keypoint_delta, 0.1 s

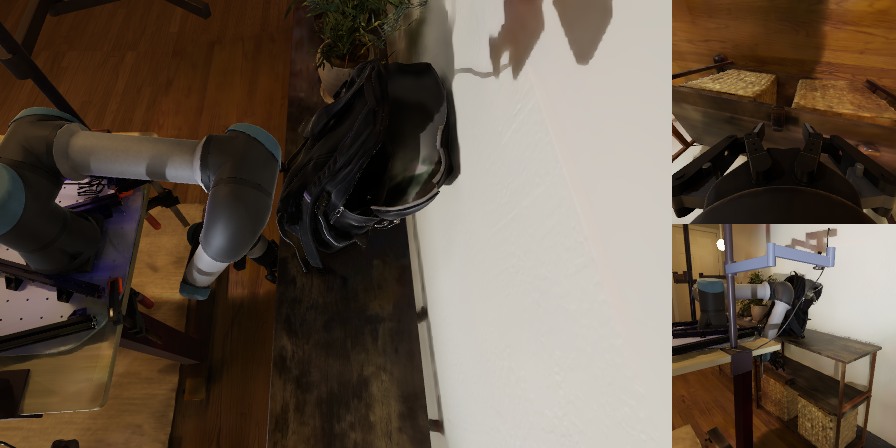R -164 1121 387, 39 91 -15, -9 20 98, 60. Camera 903, 0 90 44, 100 0 0

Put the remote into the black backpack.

R514536471519497515522486517
